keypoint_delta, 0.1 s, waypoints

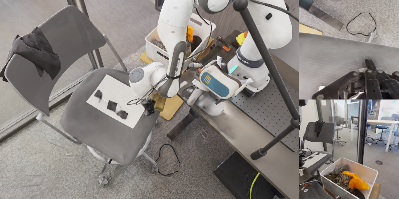R 20 1107 489, 21 98 -5, -27 1 -96, 0. Camera 1218, 0 89 45, 100 0 0

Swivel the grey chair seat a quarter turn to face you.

R497507557495500505504500513
